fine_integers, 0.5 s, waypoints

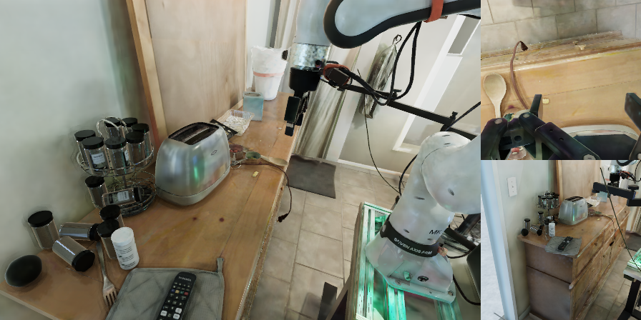R 365 -1 234, -2 5 -100, 0 100 5, 88. Camera 242 610 498, 35 -77 -53, -89 -45 7
36464,-60,23380,82,-31227,-725,8780

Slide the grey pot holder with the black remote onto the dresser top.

37769,6209,22380,3964,-30955,-684,8780
